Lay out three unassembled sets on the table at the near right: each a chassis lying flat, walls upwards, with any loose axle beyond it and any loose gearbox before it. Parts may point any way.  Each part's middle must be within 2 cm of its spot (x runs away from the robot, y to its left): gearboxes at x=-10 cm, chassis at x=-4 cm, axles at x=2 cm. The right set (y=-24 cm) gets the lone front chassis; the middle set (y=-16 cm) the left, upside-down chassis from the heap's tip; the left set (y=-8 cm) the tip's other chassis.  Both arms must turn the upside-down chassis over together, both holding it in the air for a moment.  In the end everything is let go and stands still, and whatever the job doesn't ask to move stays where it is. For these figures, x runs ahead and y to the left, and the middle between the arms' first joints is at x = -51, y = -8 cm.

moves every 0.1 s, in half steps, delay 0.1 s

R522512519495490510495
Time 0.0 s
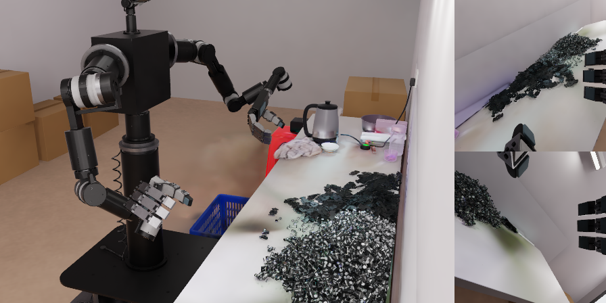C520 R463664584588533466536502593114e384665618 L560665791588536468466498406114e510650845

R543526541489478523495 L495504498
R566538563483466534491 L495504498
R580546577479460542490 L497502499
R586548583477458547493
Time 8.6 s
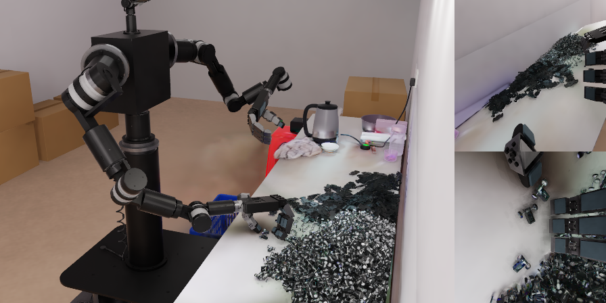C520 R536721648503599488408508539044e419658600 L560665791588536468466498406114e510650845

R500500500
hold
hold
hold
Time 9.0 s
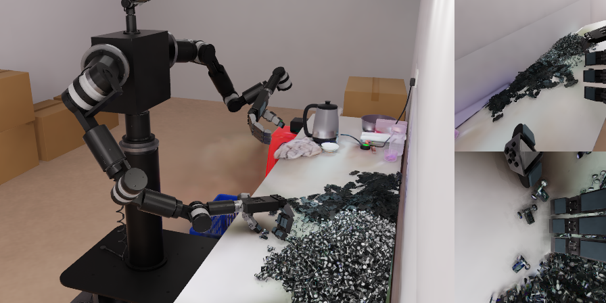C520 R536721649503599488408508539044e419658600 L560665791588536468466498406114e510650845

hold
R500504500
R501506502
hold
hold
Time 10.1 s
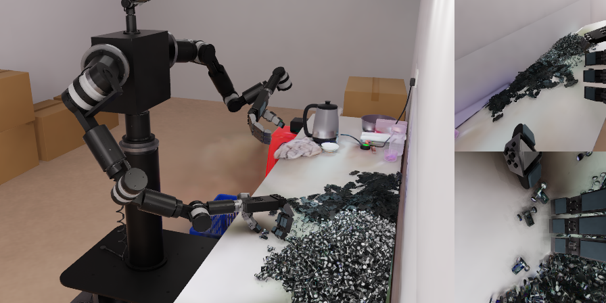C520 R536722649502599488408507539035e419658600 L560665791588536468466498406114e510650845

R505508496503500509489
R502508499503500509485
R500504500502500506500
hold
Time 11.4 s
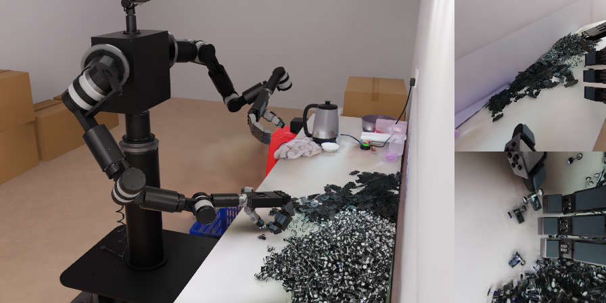C520 R537717649496599490408500539014e419657597 L560665791588536468466498406114e510650845

R496492501497500491515
R495492504497500491516
R494492502497500491511
R496496501
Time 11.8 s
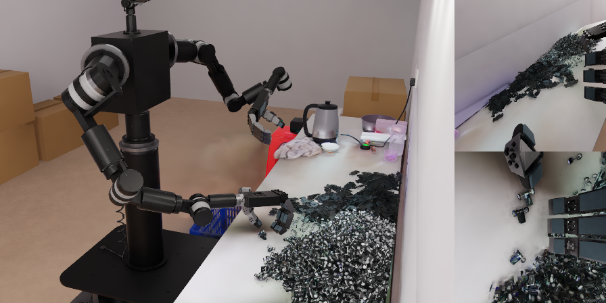C520 R536716649501599488408506539040e417658598 L560665791588536468466498406114e510650845

hold
hold
hold
R492498490498514501500
R484498480496528501500
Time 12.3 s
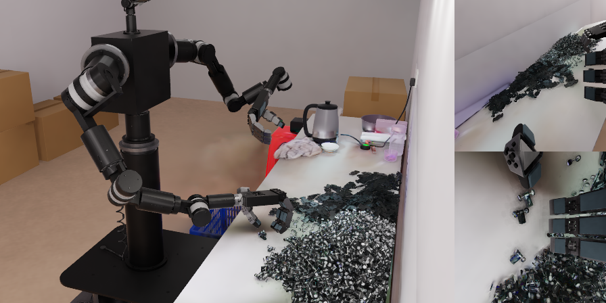C520 R536715648503599486409508541041e416659599 L560665791588536468466498406114e510650845

R485504493501520504500
R493504503503506503500
hold
hold
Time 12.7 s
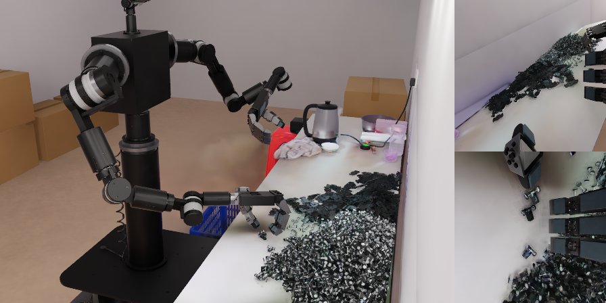C520 R533716647500599485414507550041e409662609 L560665791588536468466498406114e510650845

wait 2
R497506499500510500500
R496512495500522500500
R494524502503516501500
R498530505503506501500
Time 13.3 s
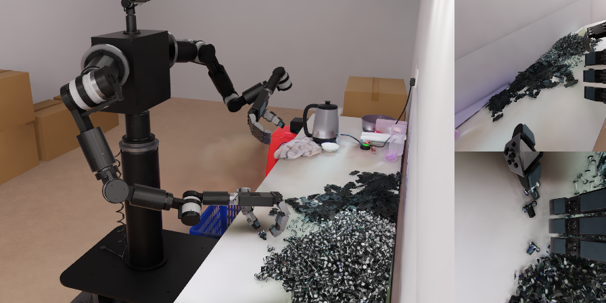C520 R533717645499599485419508558041e407663614 L560665791588536468466498406114e510650845

R500524500
R500518500
R500510500
hold
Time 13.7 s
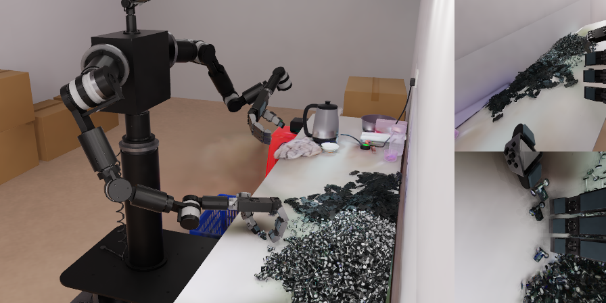C520 R533722645498599486420507559041e409663616 L560665791588536468466498406114e510650845

hold
hold
R500504500
R500506500
hold
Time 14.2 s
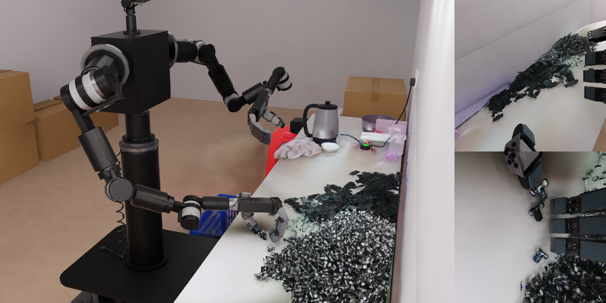C520 R534722645499599486420507559041e409663616 L560665791588536468466498406114e510650845

hold
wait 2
R499496503500498500500
R498492507500494500500
R501500504503496503488
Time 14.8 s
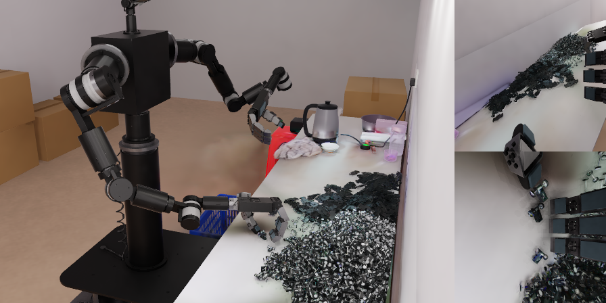C520 R533722646499599486419507558041e409663616 L560665791588536468466498406114e510650845

R505506496507500506488
R502508495507500506488
R501508497507500506485
R501504497
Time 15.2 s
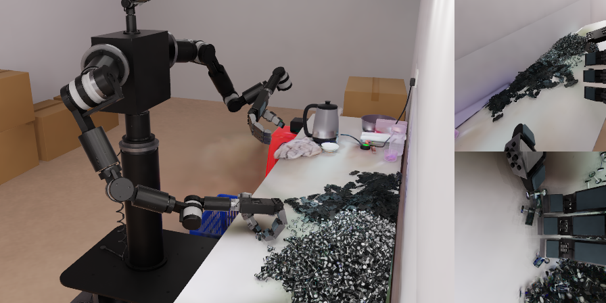C520 R534723646495599490418502557015e410663614 L560665791588536468466498406114e510650845

hold
R500476500
R500452500
R500468500
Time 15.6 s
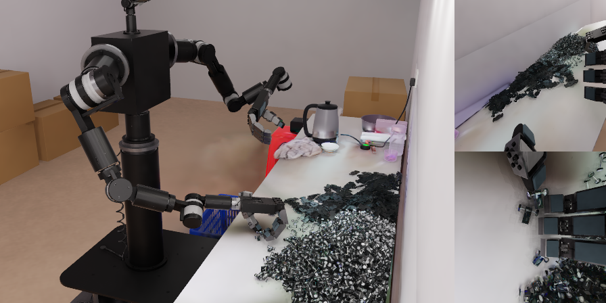C520 R534720646494599490418501557015e410663614 L560665791588536468466498406114e510650845

R498494501
hold
hold
hold
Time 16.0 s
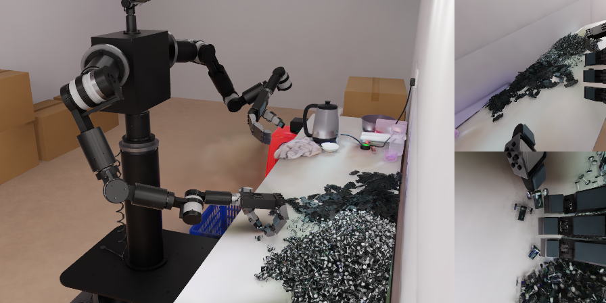C520 R534717645494599491418501558015e408663614 L560665791588536468466498406114e510650845

R493500528
R484500555
R476498590
R470498609
R469498623
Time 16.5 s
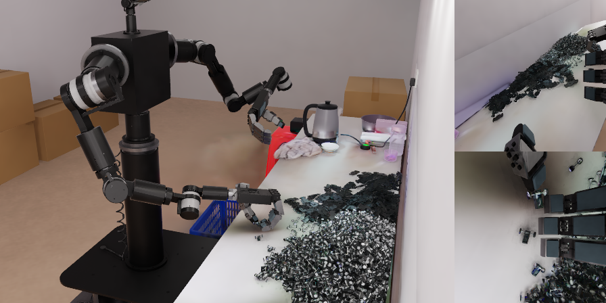C520 R530717659494599490418501558015e406664625 L560665791588536468466498406114e510650845

R466498621
R471502611
R475510599
R487524556
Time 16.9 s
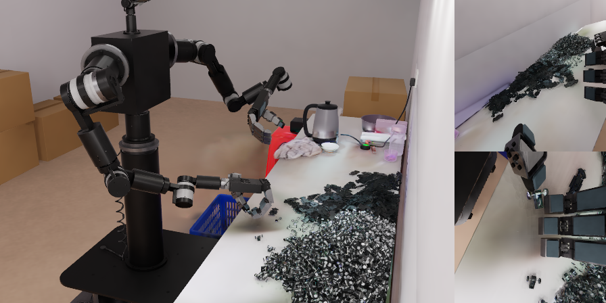C520 R524718682493599491418500558015e403662642 L560665791588536468466498406114e510650845

R496534523
R499518503495500498515
R499496503491500493515
R497490503493500492516
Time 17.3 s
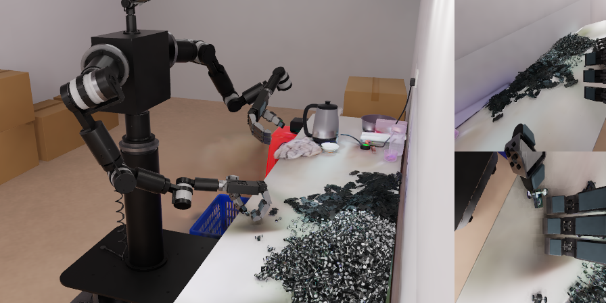C520 R523722687495599489418502558029e405661645 L560665791588536468466498406114e510650845

R497490503493500494511
R498494501
hold
hold
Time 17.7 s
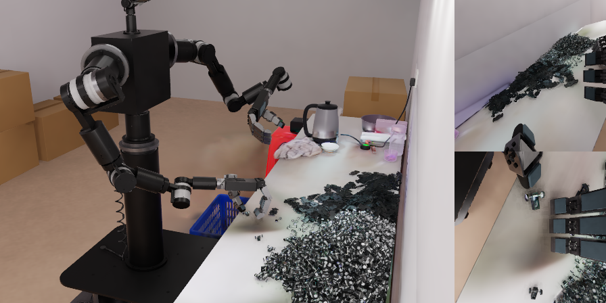C520 R522721688498599486419507558043e404661646 L560665791588536468466498406114e510650845

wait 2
R502474489500498500500
R503446480500496500500
R508462429502486499500
R514486384502476499500
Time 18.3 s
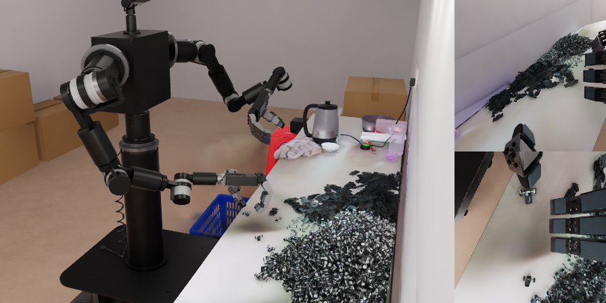C520 R523714684500599486417507555043e402662640 L560665791588536468466498406114e510650845

R516498355496474500500
R519492356497474499500
R519496356497474499500
R520498354495474498500
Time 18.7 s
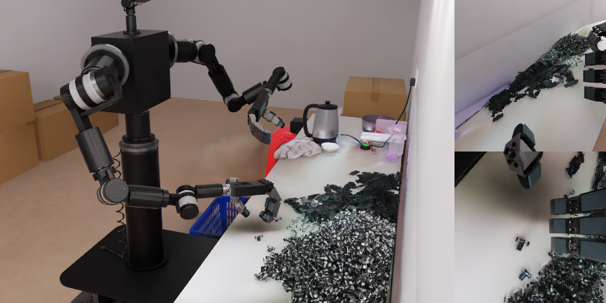C520 R526712659502599489407506537043e407662604 L560665791588536468466498406114e510650845

R518512389495482498500
R514526424495490498500
R506518470
R503502490
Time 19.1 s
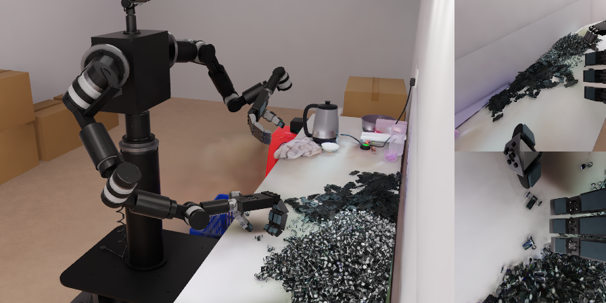C520 R528715640504599488404507526043e416650580 L560665791588536468466498406114e510650845

hold
hold
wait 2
R497506499500490500500
R496512500500478500500
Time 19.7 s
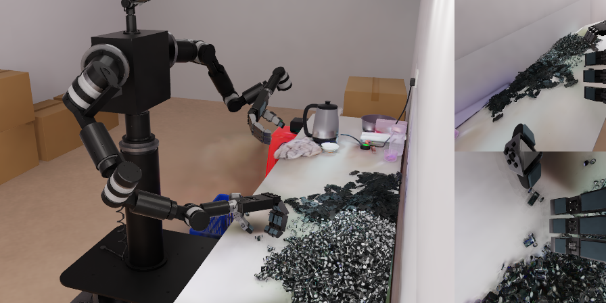C520 R528716640505599488403508524043e417650580 L560665791588536468466498406114e510650845

R500520494497484499500
R502528493495492498500
R500526500
R498520501
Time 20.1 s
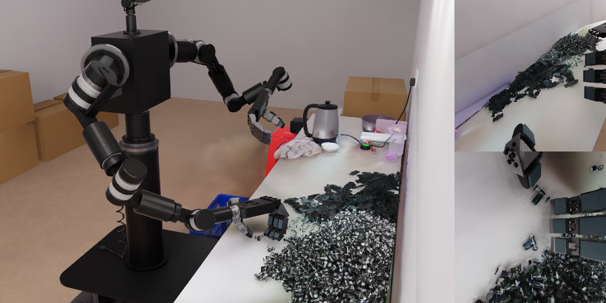C520 R528720638506599488402508515043e421648580 L560665791588536468466498406114e510650845

R499510503
Re495508508
Re494506507
hold
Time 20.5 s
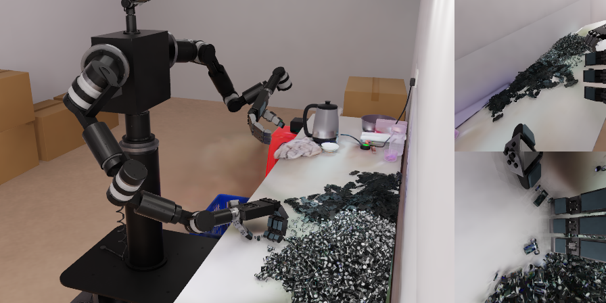C520 R528721639507599488401508515043e420650581 L560665791588536468466498406114e510650845

hold
hold
hold
R499502498
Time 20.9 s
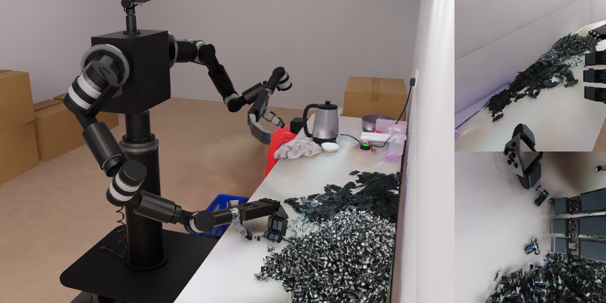C520 R528722639507599488401508515043e420650582 L560665791588536468466498406114e510650845

R500504500
R500506500
R500500500
R500500500
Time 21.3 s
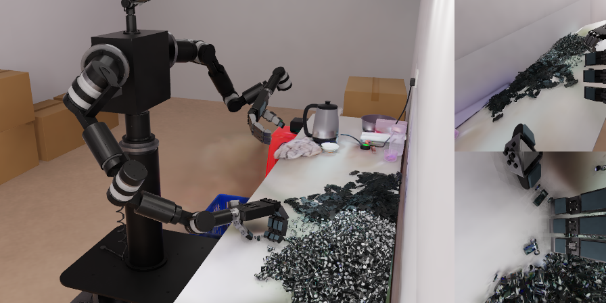C520 R528722639507599488401508515043e420650582 L560665791588536468466498406114e510650845

hold
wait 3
R499498498500496496500
R499494496498494490500
R503500497498496494491
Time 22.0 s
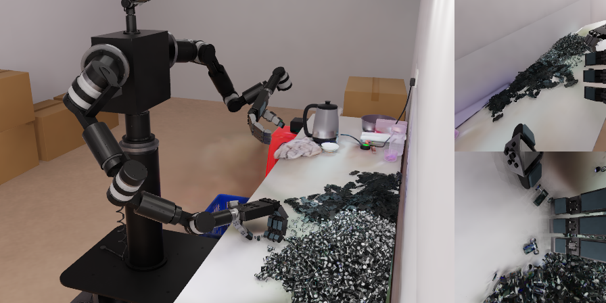C520 R528721639509599488401511513043e421650582 L560665791588536468466498406114e510650845

R506506500500498500491
R506506500501500504490e497508514
R502506499500500506488e493510511
R499506496
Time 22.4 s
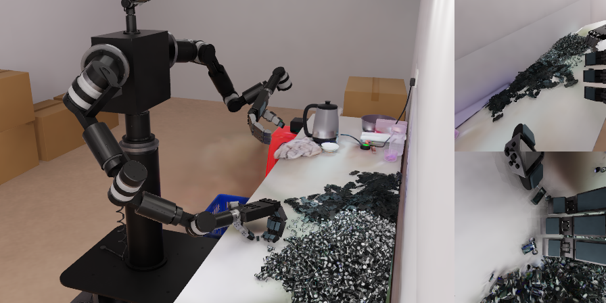C520 R529722639509599489401510512023e421651583 L560665791588536468466498406114e510650845

hold
R500478500
R500452500
R501468497
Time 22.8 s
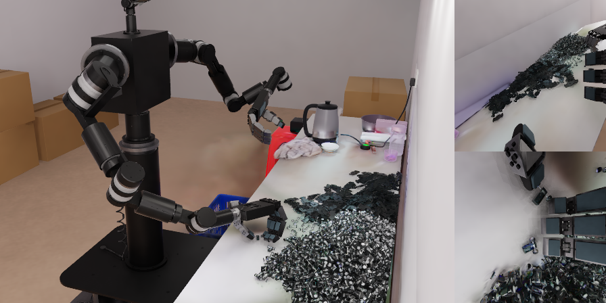C520 R528720639508599487401509511023e420650582 L560665791588536468466498406114e510650845

R502492495
hold
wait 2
R485498529502506499500
R472498555500512500500
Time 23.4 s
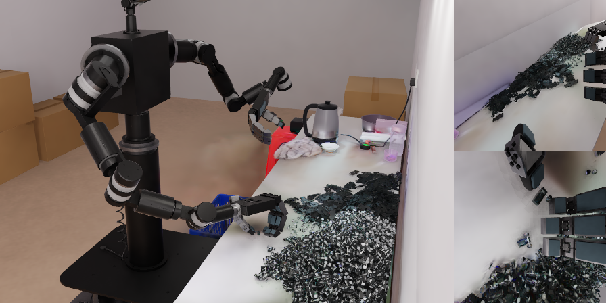C520 R528717639508599487401510513023e418650582 L560665791588536468466498406114e510650845

R453500590503516501500
R445500610503522501500
R442504613506522504500
R443510605506520504500
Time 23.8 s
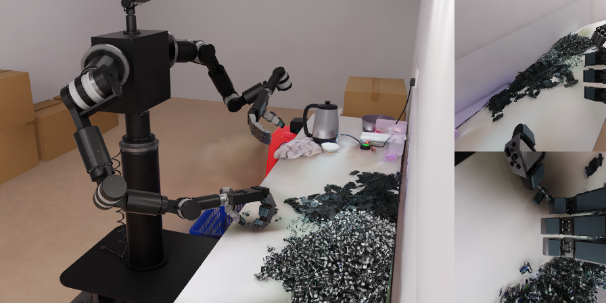C520 R520716657507599485404511525023e405660595 L560665791588536468466498406114e510650845

R465526566503510501500
R484542532
R496522506499502498514
R495496504499502496514
